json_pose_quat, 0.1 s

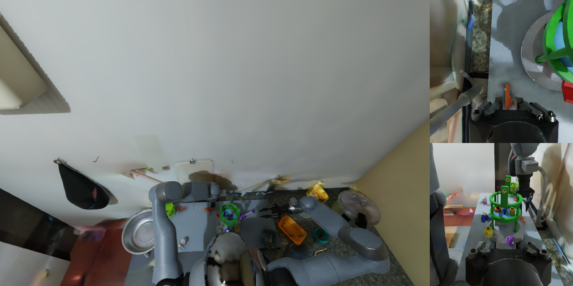R 360 -277 221, 5 86 -50, 100 -6 0, 33. L 488 30 97, 11 -1 -99, -99 -5 -11, 24. Camera -41 38 1313, 70 -3 -72, -5 -100 -1
{"right": {"position": [0.360, -0.277, 0.221], "rotation": [0.343, -0.629, -0.595, -0.364], "gripper": 0.033}, "left": {"position": [0.488, 0.030, 0.097], "rotation": [0.034, -0.723, 0.689, -0.046], "gripper": 0.024}}

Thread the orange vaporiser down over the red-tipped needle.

{"right": {"gripper": 0.034}, "left": {"position": [0.488, 0.031, 0.091], "rotation": [0.033, -0.731, 0.680, -0.043], "gripper": 0.025}}
